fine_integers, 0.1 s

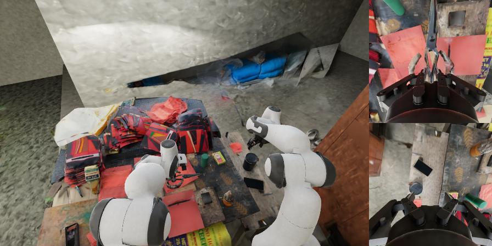R 572 -500 210, -1 9 -100, -12 99 9, 85. L 502 76 169, 1 -4 -100, -100 3 -2, 25. Camera -100 149 1194, 71 -17 -69, -23 -97 0
57159,-50005,20962,1944,-31284,-1357,8490,50203,7646,16884,21758,-22450,560,2456

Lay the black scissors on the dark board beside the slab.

57149,-49999,20960,1942,-31281,-1355,8500,51014,-1267,17296,20943,-23439,-54,17
